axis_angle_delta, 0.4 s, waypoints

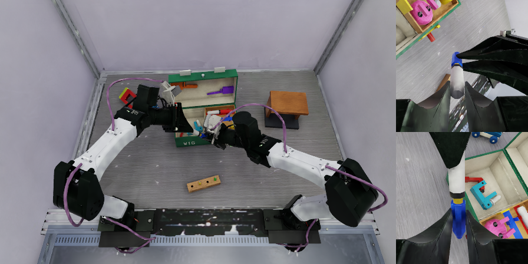R 269 7 178, 38 85 -36, 92 -31 24, 16. L 280 66 215, 26 -80 -55, -40 -60 69, 17. Camera -159 17 955, 50 2 -87, 0 -100 -2

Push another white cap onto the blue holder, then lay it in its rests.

right position: 0.0 0.7 1.4; rotation: 0.69 -0.58 0.43 3.4; gripper: 0.0
left position: -0.3 -0.9 -1.3; rotation: 0.30 0.89 -0.35 1.6; gripper: 0.0
